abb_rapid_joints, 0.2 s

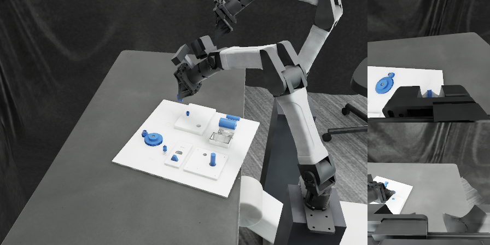R joints -28 75 76 -47 -22 -19, 318 -360 228, 74 4 -67, 2 -100 -4, 74. L joints -46 126 103 -21 -24 -25, 428 -124 86, 74 -20 -64, -22 -97 4, 10. Camera 287 999 829, 9 -79 -61, -99 -12 0
T_ROB_R: MoveAbsJ [-27.9,75.4,75.9,-46.7,-22.4,-19.1], vmax, fine, tool0;
T_ROB_R: g_MoveTo 74.0;
T_ROB_L: MoveAbsJ [-46.4,126.3,102.9,-21.1,-23.6,-24.8], vmax, fine, tool0;
T_ROB_L: g_MoveTo 9.8;

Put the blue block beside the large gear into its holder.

T_ROB_L: MoveAbsJ [-41.7,118.8,91.4,-15.6,-16.5,-21.6], vmax, fine, tool0;
T_ROB_L: g_MoveTo 0.0;
